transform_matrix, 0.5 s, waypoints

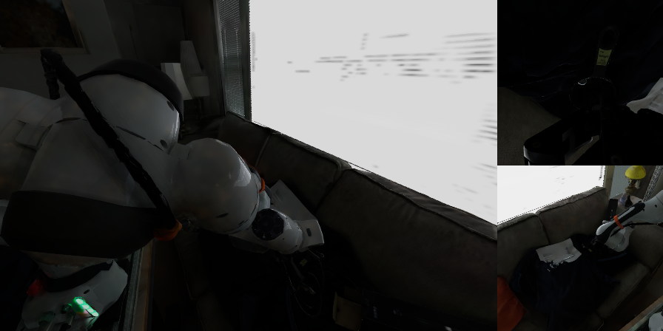R 624 -58 390, 58 25 -78, -39 92 2, 0. Camera 282 -447 969, 29 84 -46, 94 -34 -2
matrix: -0.720 -0.385 0.577 0.624 -0.290 0.923 0.254 -0.058 -0.631 0.015 -0.776 0.390; gripper: 0.000

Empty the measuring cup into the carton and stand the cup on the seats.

matrix: -0.750 -0.288 0.596 0.635 -0.233 0.957 0.171 -0.052 -0.619 -0.011 -0.785 0.326; gripper: 0.033
